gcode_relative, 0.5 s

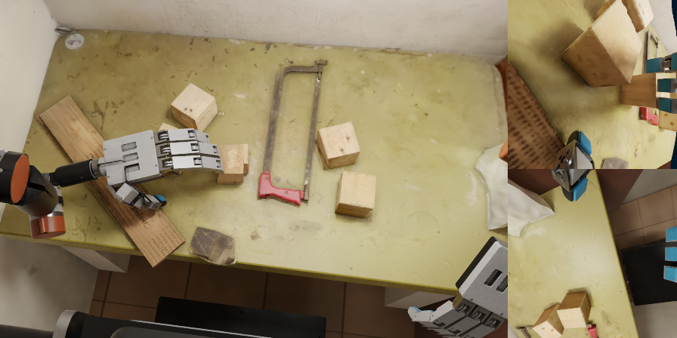R 272 -482 152, 55 0 -84, 48 -82 32, 141, tips -102 -34 150, -164 -200 127, -134 -219 125, -105 -236 123. L 422 177 52, 13 -23 -96, 73 -63 25, 123, tips -103 44 145, -151 196 133, -120 211 133, -76 202 139. Camera 62 -55 1167, 35 4 -93, 12 -99 0

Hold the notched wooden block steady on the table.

T1 G91 G1 X0.0 Y0.0 Z0.0 A0.0 B0.0 C0.0 S141.5
T2 G91 G1 X-0.4 Y0.9 Z3.6 A-0.2 B-0.1 C-0.1 S114.0
T2 M100 (thumb) 0.5 3.4 -1.0
T2 M100 (index) 1.5 -2.2 1.2
T2 M100 (middle) 1.4 -2.3 1.1
T2 M100 (ring) 5.6 -10.2 1.0
